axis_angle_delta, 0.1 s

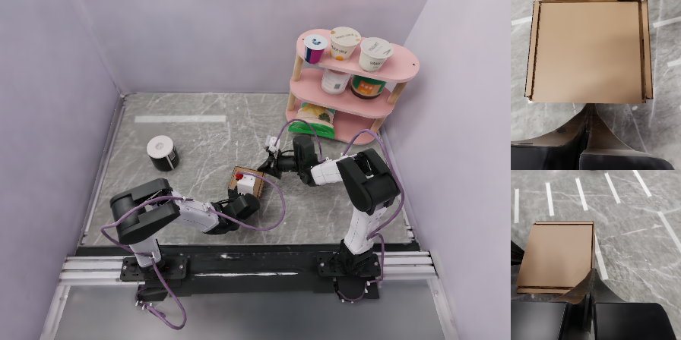R 332 -31 78, 23 92 -32, 97 -24 0, 0. L 231 29 30, 81 -20 -55, -26 -97 -2, 0. Camera -187 17 949, 51 -3 -86, -2 -100 3

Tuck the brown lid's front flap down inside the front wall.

right position: -0.1 -0.2 -0.3; rotation: -0.43 0.87 -0.26 0.8
left position: -1.3 0.5 0.5; rotation: -0.27 -0.91 0.30 1.5
